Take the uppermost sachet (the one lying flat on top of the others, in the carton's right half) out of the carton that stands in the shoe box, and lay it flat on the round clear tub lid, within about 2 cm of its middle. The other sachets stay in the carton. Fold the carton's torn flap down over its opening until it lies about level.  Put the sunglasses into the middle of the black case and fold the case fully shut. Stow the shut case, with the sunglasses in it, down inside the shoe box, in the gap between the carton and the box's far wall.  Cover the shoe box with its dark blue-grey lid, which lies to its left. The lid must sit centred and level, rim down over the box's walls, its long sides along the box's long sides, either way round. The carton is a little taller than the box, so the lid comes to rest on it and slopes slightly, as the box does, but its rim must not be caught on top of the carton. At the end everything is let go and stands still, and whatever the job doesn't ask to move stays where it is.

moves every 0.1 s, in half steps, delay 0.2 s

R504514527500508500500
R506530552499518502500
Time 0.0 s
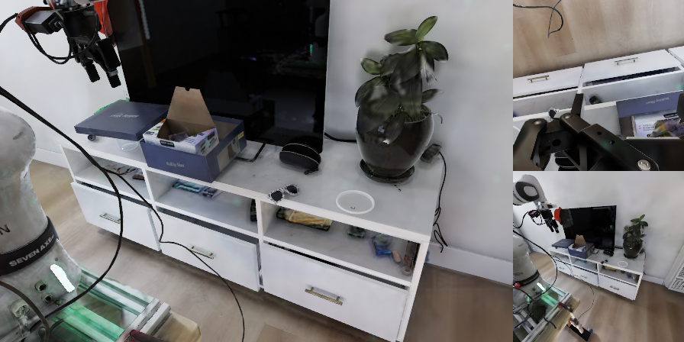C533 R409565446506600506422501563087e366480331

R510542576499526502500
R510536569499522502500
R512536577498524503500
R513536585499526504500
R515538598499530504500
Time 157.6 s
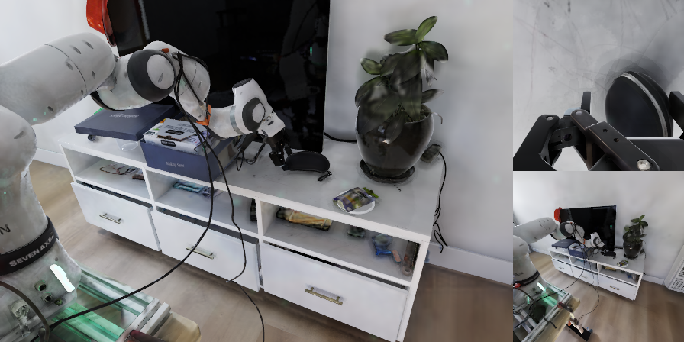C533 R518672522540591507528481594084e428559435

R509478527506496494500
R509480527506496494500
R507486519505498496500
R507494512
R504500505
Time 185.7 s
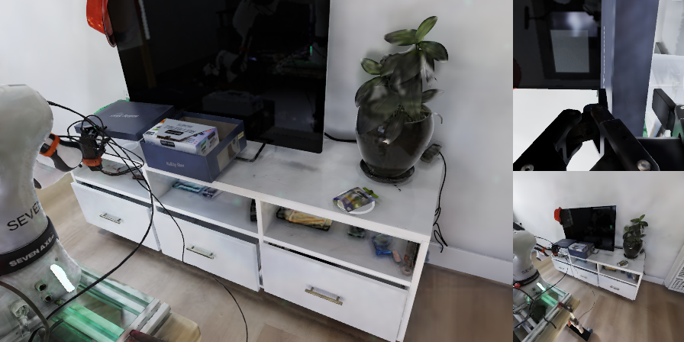C533 R341646560535500594500600500048e332555424

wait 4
R500496500500500500460
R498496499500500500460
R498496499500500500460
R498496499500500500465
R500496500500500500468
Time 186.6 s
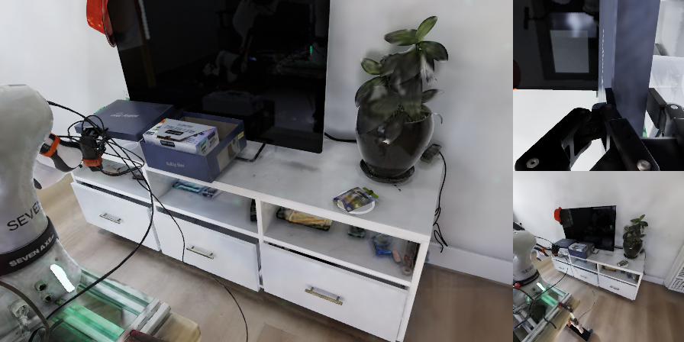C533 R341646560535501594500600499032e332555424

R500496500500500500468
R500496500500500500468
R499496502
R499496502
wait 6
R497464491
R490428482
R490400472502502501490
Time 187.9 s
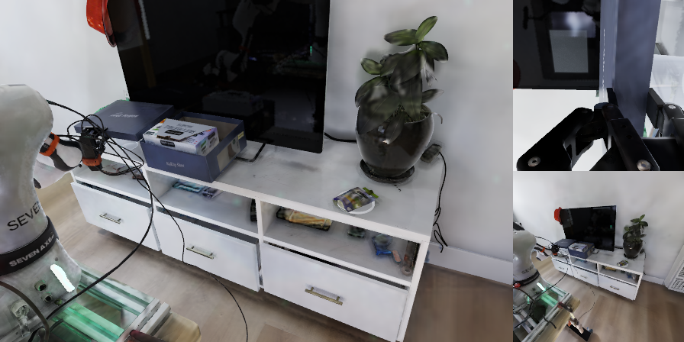C533 R341645560535501594500600499032e331552423

R491384463
R512396453499504502490
R532412447497506501490
R561442444496506502490
R579464445
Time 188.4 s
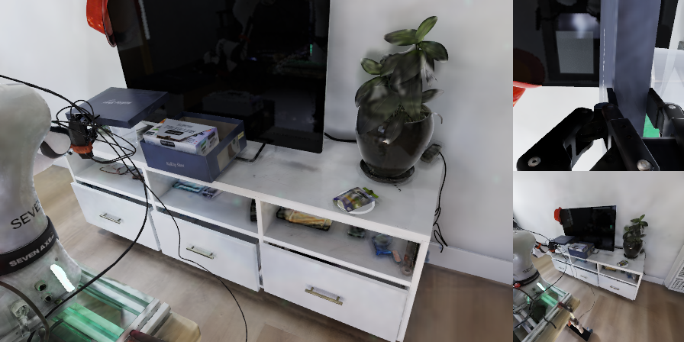C533 R340627556536499593501600501032e327540419

R573480455
R576490457499502502490
R573492457e513460499
R569492461502502501490e514464500
R573488462
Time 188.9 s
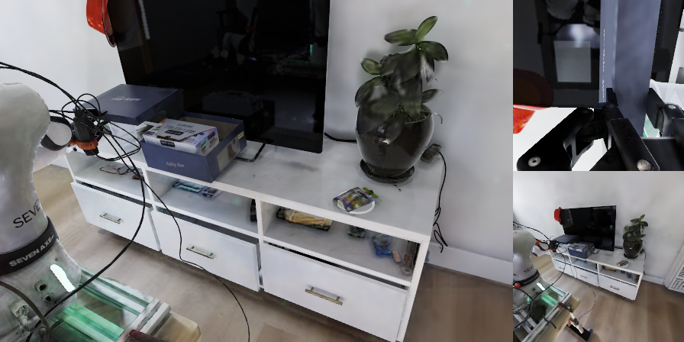C533 R355624547540502592500600498032e327530415

R578484465504502501490
R576480468507502500490
R579480468507502500490
R579480468507502500490
R572480471507502500490
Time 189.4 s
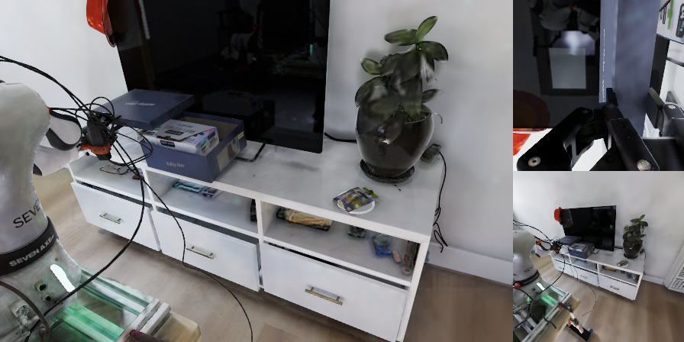C533 R370626539542504590500600496032e328526415

R574480472507502500490
R574478472507500500490e525474514
R570478474507500500490e528476516
R576482476509500501490
R581486479509500501490
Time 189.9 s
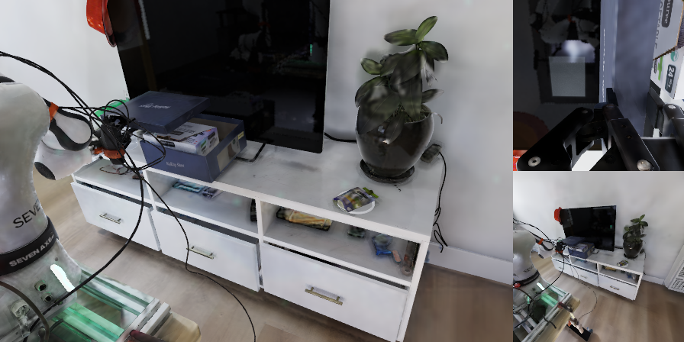C533 R387626531545504589500600496032e330524416

R566488486509500501490
R564494494507498500490
R555498500507498500490
R551500507508496498490
R536498511508496498490e523512527
